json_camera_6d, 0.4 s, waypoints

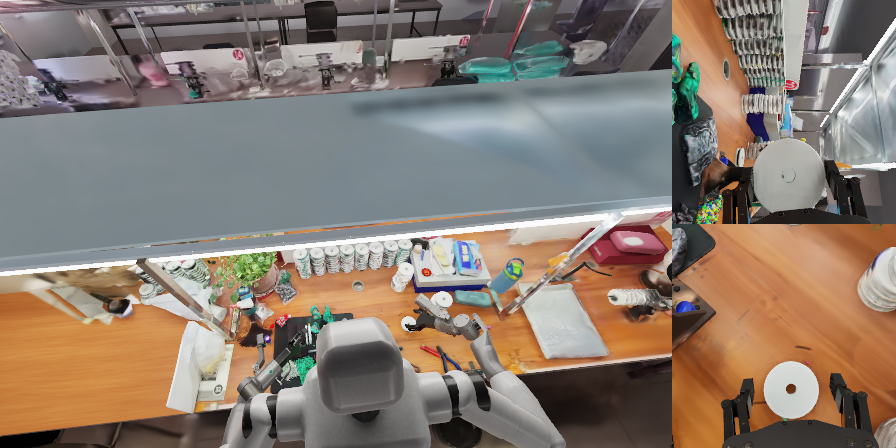R 322 402 1195, -53 16 84, 60 -63 49, 71. L -116 425 1071, 66 -55 52, -4 -71 -71, 67. Camera 1267, -3 -63 -77
{"right": {"position": [0.322, 0.402, 1.195], "rotation": [-0.601, -0.764, -0.236, 0.602, -0.627, 0.495], "gripper": 0.071}, "left": {"position": [-0.116, 0.425, 1.071], "rotation": [-0.751, -0.447, 0.486, -0.036, -0.707, -0.706], "gripper": 0.067}}

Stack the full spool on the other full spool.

{"right": {"position": [0.322, 0.401, 1.192], "rotation": [-0.602, -0.763, -0.237, 0.600, -0.627, 0.496], "gripper": 0.072}, "left": {"position": [-0.089, 0.296, 1.106], "rotation": [-0.761, -0.194, 0.619, -0.403, -0.606, -0.685], "gripper": 0.054}}
